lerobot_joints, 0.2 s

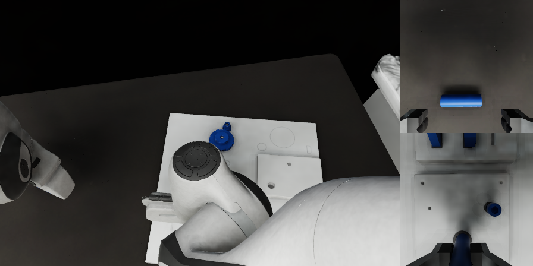R joints 13 1 17 -150 -1 151 92, 372 -29 45, 0 0 -100, -27 -96 0, 15. L joints 11 14 -5 -131 1 144 85, 525 302 45, -2 -1 -100, -57 -82 2, 70. Camera 143 7 765, 53 -9 -85, -18 -98 0
{"right_j1.pos": 13.3, "right_j2.pos": 0.7, "right_j3.pos": 16.9, "right_j4.pos": -150.2, "right_j5.pos": -1.2, "right_j6.pos": 150.8, "right_j7.pos": 92.1, "right_grip.pos": 20, "left_j1.pos": 10.5, "left_j2.pos": 13.7, "left_j3.pos": -4.9, "left_j4.pos": -131.1, "left_j5.pos": 1.1, "left_j6.pos": 143.7, "left_j7.pos": 84.9, "left_grip.pos": 90}

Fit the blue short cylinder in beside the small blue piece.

{"right_j1.pos": 13.3, "right_j2.pos": 0.8, "right_j3.pos": 16.9, "right_j4.pos": -150.2, "right_j5.pos": -1.3, "right_j6.pos": 151.0, "right_j7.pos": 92.3, "right_grip.pos": 0, "left_j1.pos": 10.3, "left_j2.pos": 15.7, "left_j3.pos": -4.6, "left_j4.pos": -130.9, "left_j5.pos": 1.7, "left_j6.pos": 146.7, "left_j7.pos": 84.4, "left_grip.pos": 92}
